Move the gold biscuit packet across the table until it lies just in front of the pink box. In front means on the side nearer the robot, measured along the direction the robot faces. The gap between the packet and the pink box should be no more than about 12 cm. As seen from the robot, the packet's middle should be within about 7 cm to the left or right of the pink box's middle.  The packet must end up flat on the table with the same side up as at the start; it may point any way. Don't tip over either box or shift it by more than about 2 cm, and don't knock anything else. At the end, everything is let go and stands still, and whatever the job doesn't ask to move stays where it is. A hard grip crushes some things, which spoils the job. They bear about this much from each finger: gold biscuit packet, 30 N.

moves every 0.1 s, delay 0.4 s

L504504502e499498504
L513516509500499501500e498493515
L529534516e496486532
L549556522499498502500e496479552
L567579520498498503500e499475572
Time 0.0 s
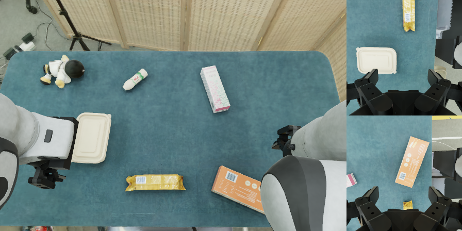C569 R558642274500600500494500400085e551558157 L432643279502600501497501400085e425558161

L581595512497497503500e506476587
L587604500497497502500e516480595
L586605486497497501500e525487596
L579599474497497500500e532495589
L567588466497497499500e535502578
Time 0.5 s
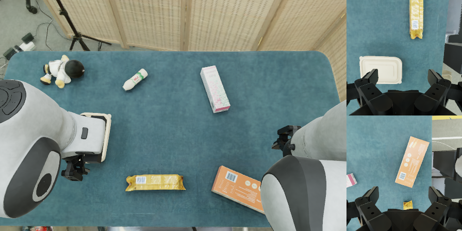C569 R558642274500600500494500400085e551558157 L448659285500600503498503400085e426554174

L552571466498497499500e533506562
L534550473498498499500e526506543
L518529484e516505525
L507514493
L503505498
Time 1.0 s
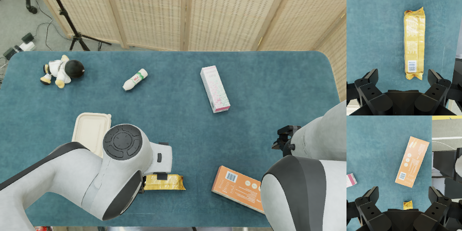C569 R558642274500600500494500400085e551558157 L477692277499600500499500400085e432550201

L502502499
L502502499
L502502498
L501503498
L501503497
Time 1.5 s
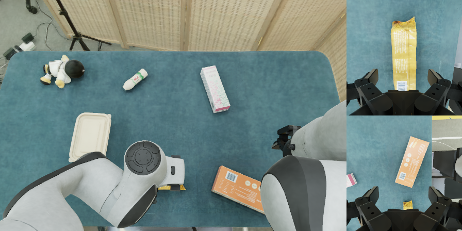C569 R558642274500600500494500400085e551558157 L481699273500600499499499400085e437552210

L501503497
L500502497
hold
hold
hold
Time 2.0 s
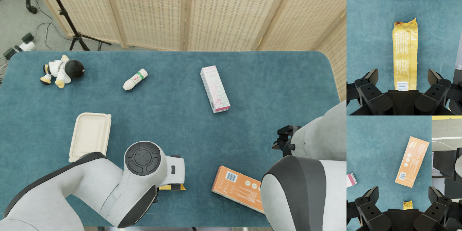C569 R558642274500600500494500400085e551558157 L482699273500600499500499400085e438552210

hold
L499514500
L498529499
L497530498
L497536498
L497538501500500501500
L497529503
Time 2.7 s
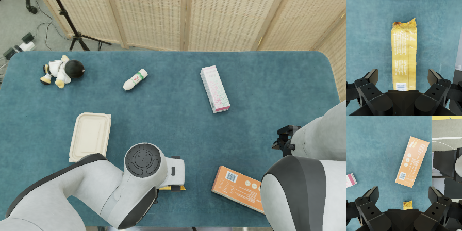C569 R558642274500600500494500400085e551558157 L482701273501600500501500400085e439552212

L496524504
L497519506
L499511507
L500506508
L501503508
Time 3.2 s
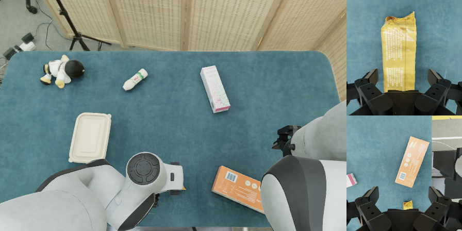C569 R558642274500600500494500400085e551558157 L481713270501600499502499400085e444556222

L500501509
L500501508500501501461
L500501508500501501461
L499501507500501501464
L499502504500500501474
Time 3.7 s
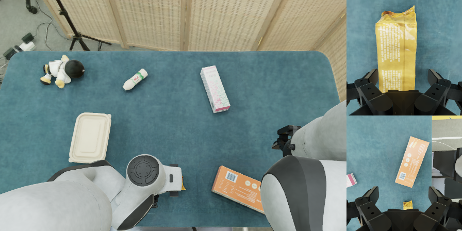C569 R558642274500600500494500400085e551558157 L481716270501600499502499400085e445557226

L499501501499500501484
L500501499499500501494
hold
hold
hold
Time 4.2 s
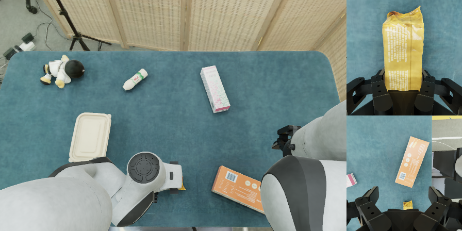C569 R558642274500600500494500400085e551558157 L481716272501600500501500400046e445558226

hold
hold
hold
hold
L499480499
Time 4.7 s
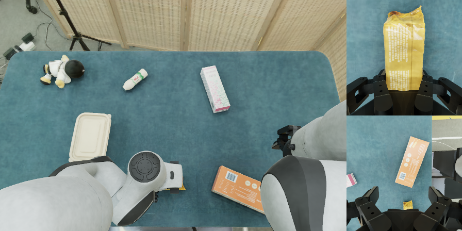C569 R558642274500600500494500400085e551558157 L481716272500600500501500400046e445558227

L499460499
L499461499
L499465502
L497474502503501498500
L494483501502501498500
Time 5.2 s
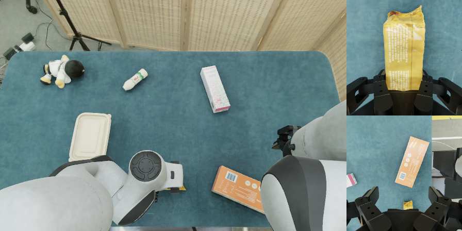C569 R558642274500600500494500400085e551558157 L481715272499600498502498400046e445557225

L493489499
L493490498
L494491499
L497492500
L499494500
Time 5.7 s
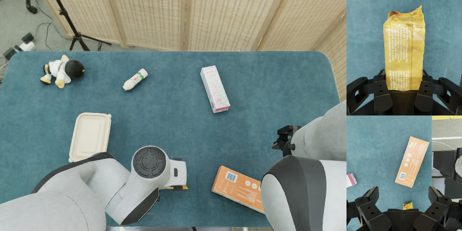C569 R558642274500600500494500400085e551558157 L482708272499600498502498400046e442554219

L501497500
hold
hold
L501502501
L501502501
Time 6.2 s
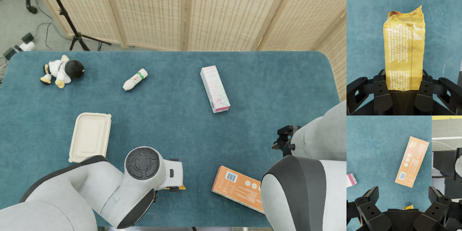C569 R558642274500600500494500400085e551558157 L481706272500600500501500400046e440553216

L501502501
L501502501
L501502501
L501502501
L501502501
L509489508
L518476514
L528473523
L536472528
L533478524
L535485524
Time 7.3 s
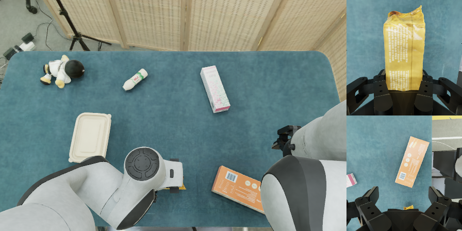C569 R558642274500600500494500400085e551558157 L482704273500600499502499400046e440553215

L536491525
L533497523
L536500526
L538502529
L533503527
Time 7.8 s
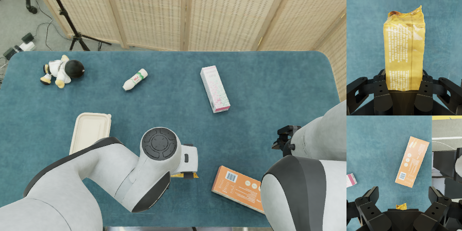C569 R558642274500600500494500400085e551558157 L493696282501600500499500400046e441554216

L535504529
L537504531
L533504528
L535505530
L536506532500498503500
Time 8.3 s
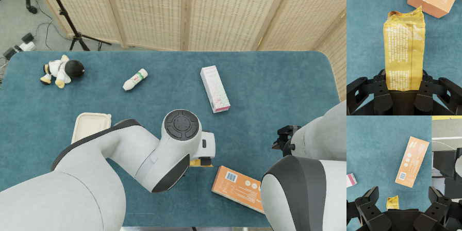C569 R558642274500600500494500400085e551558157 L504695291502600499500499400046e446557223

L532506530501498503500
L534508532501498503500
L536510534501499503500
L531510531501499503500
L532514533501498503500
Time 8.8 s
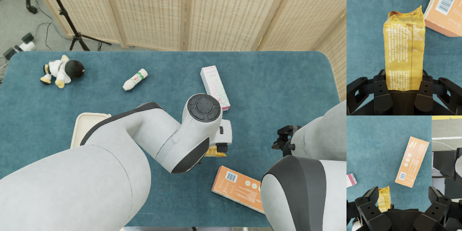C569 R558642274500600500494500400085e551558157 L516695300502600499500499400046e451562231

L533517534501498503500
L528517531502498503500
L528523531502498503500
L525527528502498504500
L522528526502498504500
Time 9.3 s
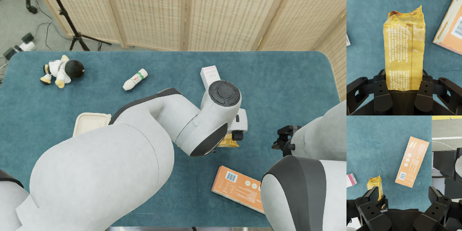C569 R558642274500600500494500400085e551558157 L527698308503600498500498400046e457569239

L516521522502498504500
L511520518502498504500
L507518514502498504500
L504517512503499504500
L503516511503499503500
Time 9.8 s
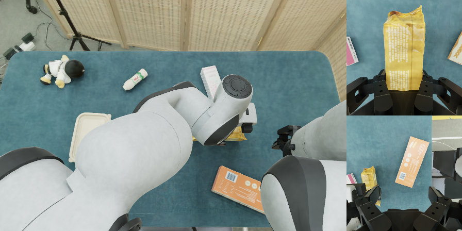C569 R558642274500600500494500400085e551558157 L536706315503600497500497400046e463578246

L503514510503499503500
L503512511503498503500
L503512511504498503500
L503512511504498502500
L503511510504499502500
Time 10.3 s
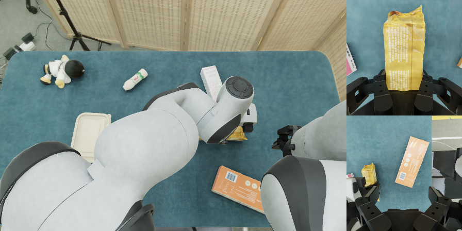C569 R558642274500600500494500400085e551558157 L537711317502600496500496400046e466583250

L504508510504499502500
L504506511504499502500
L504504511505499502500
L503503510505499502500
L502502509505499502500
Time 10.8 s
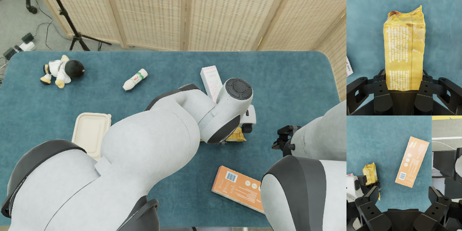C569 R558642274500600500494500400085e551558157 L538715317501600495500495400046e467585251

L502502509504498502500
L503502508504498501500
L502502506
L501502503
hold
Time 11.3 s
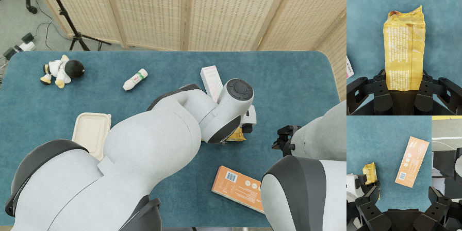C569 R558642274500600500494500400085e551558157 L538715318500600497500497400046e468586251

hold
hold
hold
hold
hold
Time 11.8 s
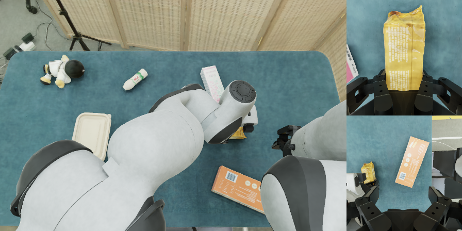C569 R558642274500600500494500400085e551558157 L539716319500600500502500400046e469587251

L500500499499501500521
L500500499499501500521
L500500499499501500518
L499500499499501500508
hold
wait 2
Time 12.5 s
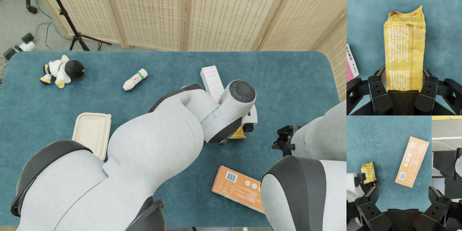C569 R558642274500600500494500400085e551558157 L539716320500600500502500400067e469587251

hold
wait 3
L500476499499500500519
L500452498499500500519
L500429498500499500516
L498413497500499500506
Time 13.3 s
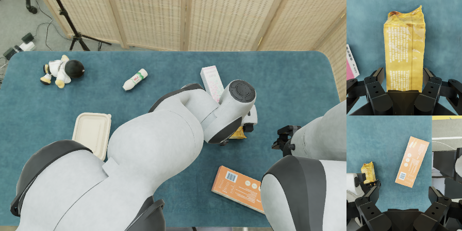C569 R558642274500600500494500400085e551558157 L538716320500600500501500400066e468586250

L497431495
L496457493
L496482491
L496499490
L496504490
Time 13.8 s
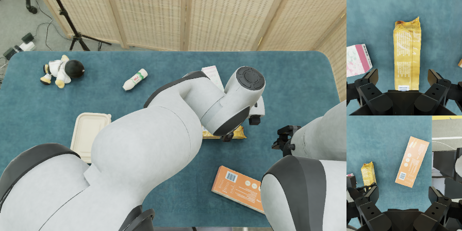C569 R558642274500600500494500400085e551558157 L540696322500600501501501400085e465581248

L497503491
L498500494
L499498497
L499496499
L499495500
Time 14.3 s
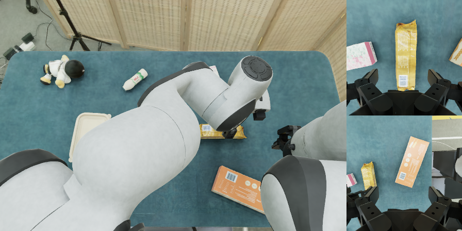C569 R558642274500600500494500400085e551558157 L539692320499600500501500400085e463577245

L499496500
L499497500
hold
hold
hold
